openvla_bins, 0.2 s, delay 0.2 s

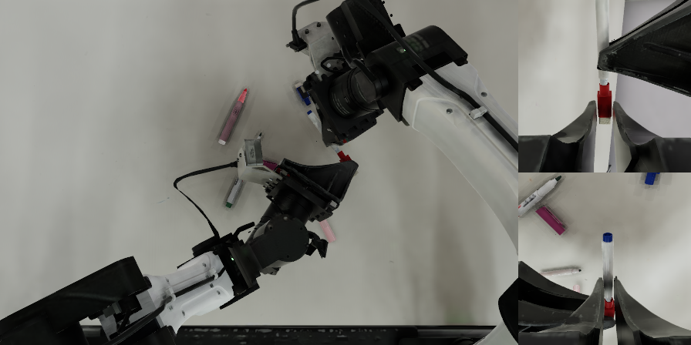R 104 -59 692, -33 9 94, 79 -51 33, 8. L 125 -6 691, 51 -77 38, 24 -30 -92, 12. Camera 752, 0 -19 -98

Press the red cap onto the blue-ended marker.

128 128 128 128 128 128 0 125 125 128 129 126 121 0
